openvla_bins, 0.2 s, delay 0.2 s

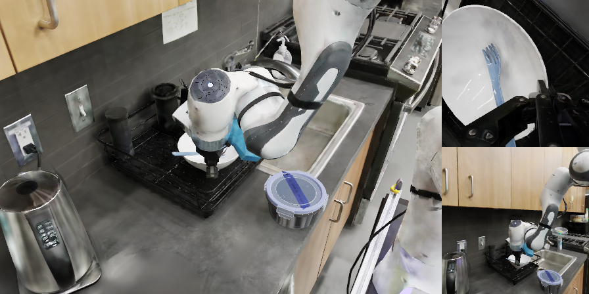R -23 47 959, -1 44 90, 5 90 -44, 3. Camera 726, 0 -80 -60

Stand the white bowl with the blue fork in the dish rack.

128 128 128 128 128 128 0
